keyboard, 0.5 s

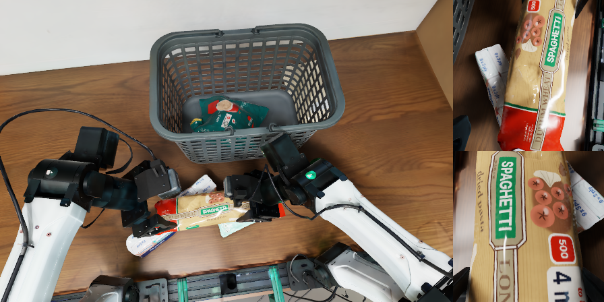R 30 688 158, -65 76 -7, -9 2 100, 72. L -131 612 143, 58 81 6, 27 -12 -96, 103. Camera 830, 0 92 40, 100 0 0

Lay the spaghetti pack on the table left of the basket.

R> x40 L> d2 f26 s1 e1
